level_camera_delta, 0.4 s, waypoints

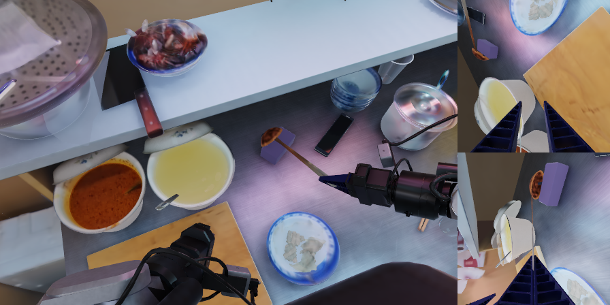R 226 666 323, -75 46 48, 47 88 -11, 3. L -38 631 160, 32 81 49, -22 57 -80, 34. Camera 817, 0 86 51, 100 0 0

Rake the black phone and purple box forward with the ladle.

R524484480503497498497 L500500500500500500501
